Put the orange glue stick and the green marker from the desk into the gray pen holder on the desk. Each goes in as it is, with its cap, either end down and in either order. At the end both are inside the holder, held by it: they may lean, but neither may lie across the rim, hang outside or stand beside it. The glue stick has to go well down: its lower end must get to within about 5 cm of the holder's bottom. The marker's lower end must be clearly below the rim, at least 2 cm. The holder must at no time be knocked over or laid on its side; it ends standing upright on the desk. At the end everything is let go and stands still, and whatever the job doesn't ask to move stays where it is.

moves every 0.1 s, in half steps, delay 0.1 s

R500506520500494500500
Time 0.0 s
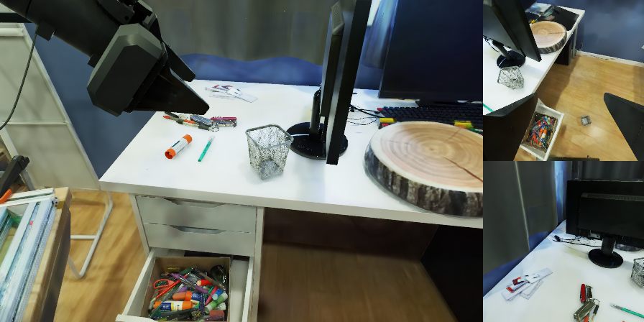C535 R487533328573565521527501404086

R501512543500488502500
R495528586500476502500
R492536616500470502500
R482546635499464504500
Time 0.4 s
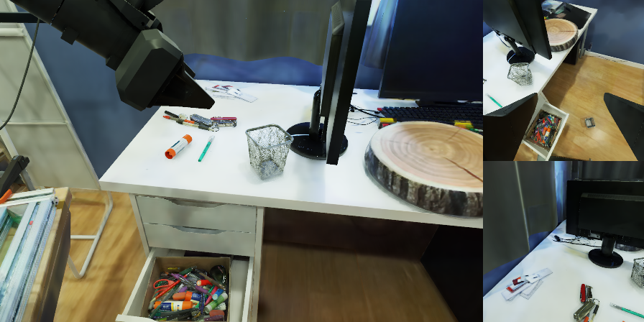C535 R487537340569566530538502408086

R476548636497464504500
R464550634498464502500
R457552630500466502500
R449556627499468504500
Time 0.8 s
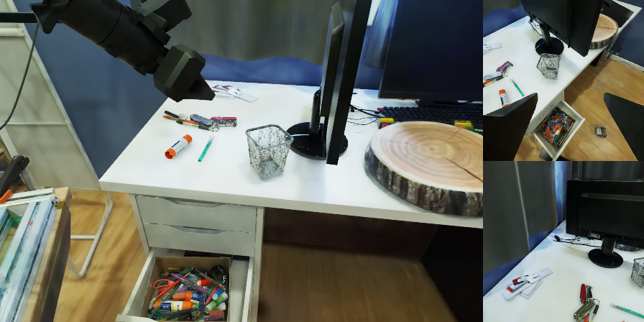C535 R481547366558568545560502420086

R443558624497468504500
R437562617498468502500
R433566612498470502500
R428574607498470502500
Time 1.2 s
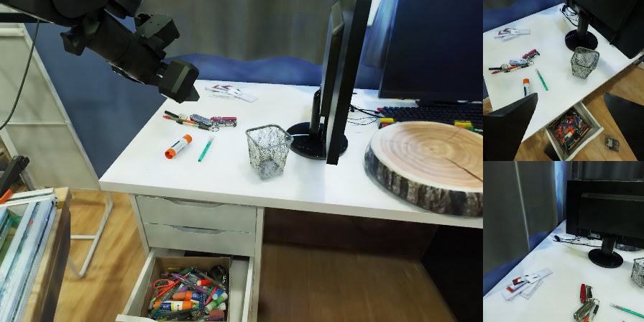C535 R469560391545570556576502435086

R427576603498472500500
R428586595498474500500
R431594589498474502500
R448606578498478502500
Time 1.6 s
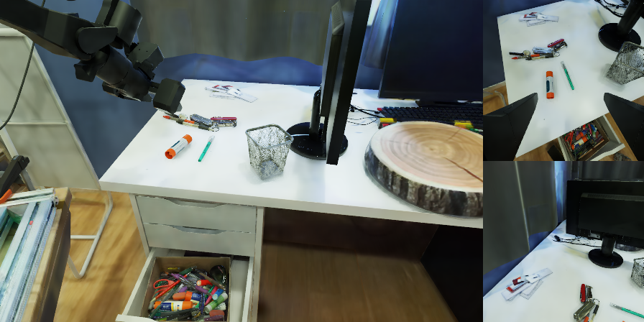C535 R455577410534571562587502451086

R461614568498482500500
R486598546500490500500
R503576529
R508538512
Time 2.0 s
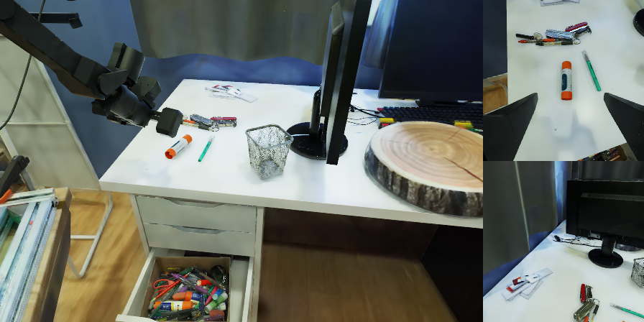C535 R449598421527572564591502459086

R503510505
R500496502
R500496502
hold
R500514512500498500488
R502532523500498500488
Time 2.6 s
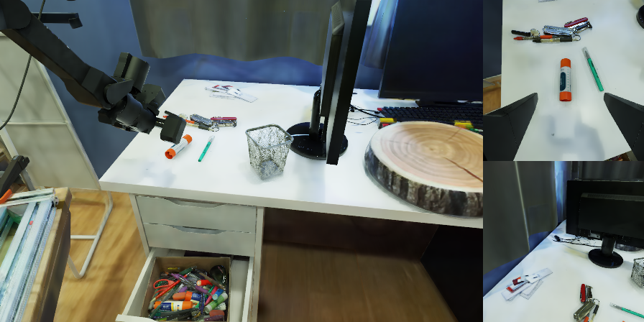C535 R450601422527572564591502459082

R503554527500500500485
R505564527500502500493
R504558521500502500482
R506548513500500500494
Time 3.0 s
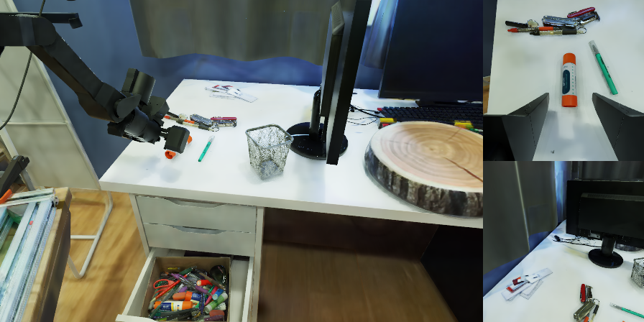C535 R450612427526572564592502460056

R503538509500500500493
R503530507500500500506
R503520505
R503512505
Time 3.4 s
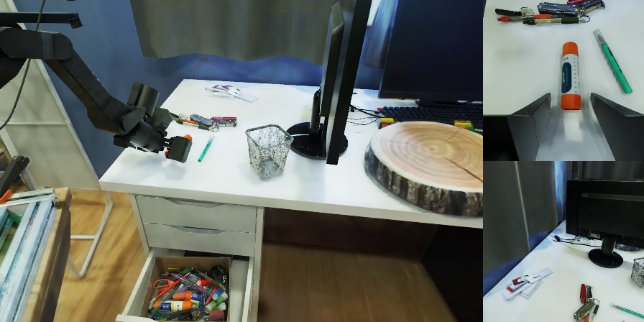C535 R451619429526572564591502460050

R500508502500500498460
R500504500500500500460
R500500500500500500464
R500500500500500500477
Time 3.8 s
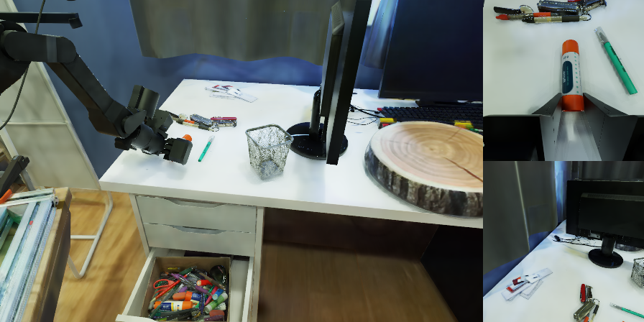C535 R451621429526572564592502460023

R500500500500500500478
R500500500500500500478
R502490498
R502480498499498496490
R528444503492484478490
